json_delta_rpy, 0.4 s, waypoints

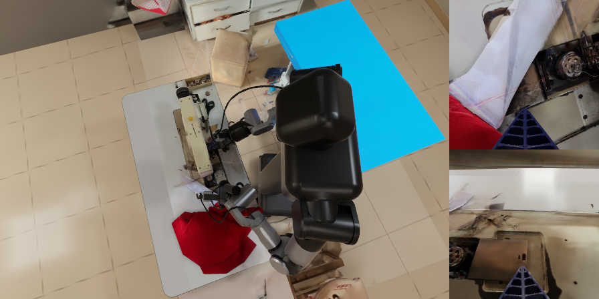R 370 -110 28, 83 39 -39, 42 -91 0, 0. L 298 109 29, 39 -18 -90, 4 -98 22, 0. Camera 260 203 1123, 2 -27 -96, -100 -5 0

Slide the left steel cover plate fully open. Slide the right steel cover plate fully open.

{"right": {"position": {"x": -12.2, "y": -4.3, "z": 12.1}, "rotation": {"roll": -0.1, "pitch": 0.0, "yaw": 0.0}, "grip": 0.51}, "left": {"position": {"x": -3.9, "y": 6.0, "z": 16.9}, "rotation": {"roll": -0.2, "pitch": -0.4, "yaw": 0.3}, "grip": 0.51}}
